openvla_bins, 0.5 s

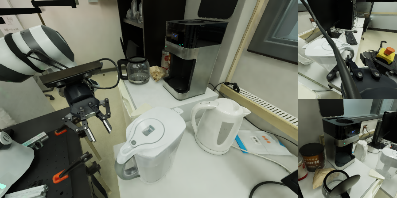R -135 98 340, 58 76 -27, -77 41 -50, 40. Camera 414, -2 -79 -61

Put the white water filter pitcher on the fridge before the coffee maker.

148 173 134 127 127 126 119
